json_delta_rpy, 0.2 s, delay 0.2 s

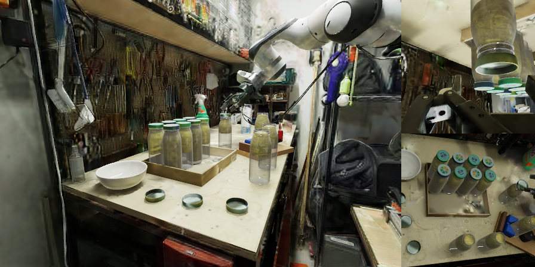R 641 -385 192, 48 61 -63, -78 63 1, 78. Camera 311 492 262, 46 -87 -19, -88 -47 -1

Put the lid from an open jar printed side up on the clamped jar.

{"arm": {"position": {"x": 0.0, "y": 0.7, "z": -6.6}, "rotation": {"roll": 0.1, "pitch": -0.2, "yaw": -0.2}}}
